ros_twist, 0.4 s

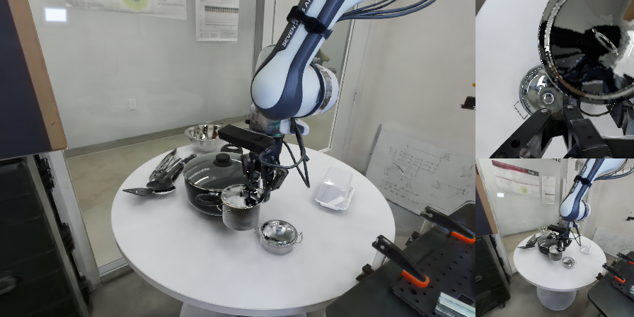R 466 189 138, -6 13 -99, 99 16 -4, 31. Camera 37 552 518, 74 -51 -45, -56 -83 3

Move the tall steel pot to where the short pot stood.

twist: {linear: {x: -0.023, y: 0.056, z: -0.094}, angular: {x: 0.00, y: -0.01, z: -0.09}}
gripper: {position: 0.000}
